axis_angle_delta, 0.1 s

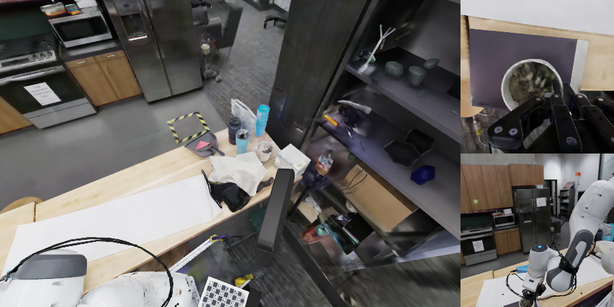R 301 352 122, 17 8 -98, -23 -97 -12, 6. Camera -149 -203 1116, 45 -35 -82, -62 -78 0

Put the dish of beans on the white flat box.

position: 1.1 2.6 0.5; rotation: 0.99 0.09 0.15 2.8; gripper: 0.0
